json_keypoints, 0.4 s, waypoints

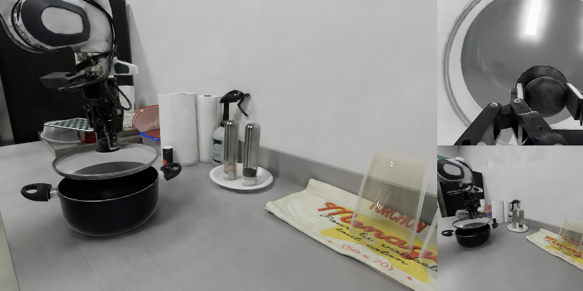R 495 14 202, 0 -1 -100, -18 98 -1, 47. Camera 269 -611 393, 67 68 -30, 71 -70 2
{"arm": {"points": [494.4, 15.4, 322.0, 500.4, -18.9, 202.3, 488.6, 47.5, 201.7]}}

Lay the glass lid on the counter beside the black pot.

{"arm": {"points": [497.6, 170.5, 328.7, 500.4, 156.8, 208.7, 495.7, 183.4, 208.6]}}
